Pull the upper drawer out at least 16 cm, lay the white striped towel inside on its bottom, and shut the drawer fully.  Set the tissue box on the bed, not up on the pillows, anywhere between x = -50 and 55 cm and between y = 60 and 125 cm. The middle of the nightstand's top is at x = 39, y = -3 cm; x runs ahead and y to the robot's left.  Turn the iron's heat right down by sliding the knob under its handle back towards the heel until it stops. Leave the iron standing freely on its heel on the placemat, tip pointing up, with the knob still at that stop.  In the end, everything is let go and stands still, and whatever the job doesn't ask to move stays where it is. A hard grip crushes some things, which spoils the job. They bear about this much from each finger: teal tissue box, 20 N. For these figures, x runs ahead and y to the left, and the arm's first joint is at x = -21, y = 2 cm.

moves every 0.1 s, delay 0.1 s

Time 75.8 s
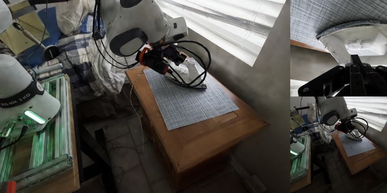C547 R522601385539585536432499574001e441465326

R505489513503497496500
R503492508502498497500
R501497504
hold
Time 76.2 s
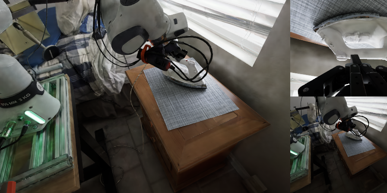C547 R524598387541583539430501572001e441466325

hold
hold
hold
hold
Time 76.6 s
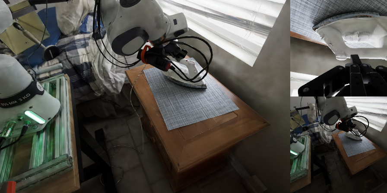C547 R524598388541582540430501571001e441466325

hold
hold
R505512505
R510525509500499500500
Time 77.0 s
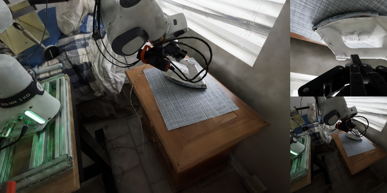C547 R524598388541582540430500572001e442467325

R515538514500498500500
R519547517
R521550518500497499500
R522550518499496499500
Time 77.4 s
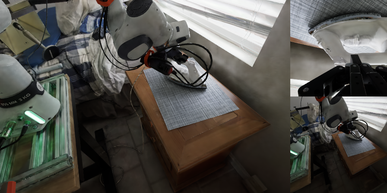C547 R526608392540582541430498572001e448474327

R522546517498496498500
R523542516498497498500
R521537514498497497500
R520533513498498497500
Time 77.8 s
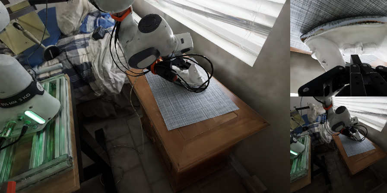C547 R531619397538582542430497571001e455485331

R516528509497498497500
R514525507497498497500
R510518505497498497500
R507512503497498498500
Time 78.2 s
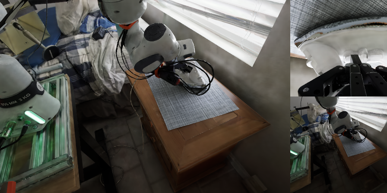C547 R533626400539582542430497571001e459491333

R502508504497498498500
R497505506497498498500
R494504508497498498500
R490504511497498498500
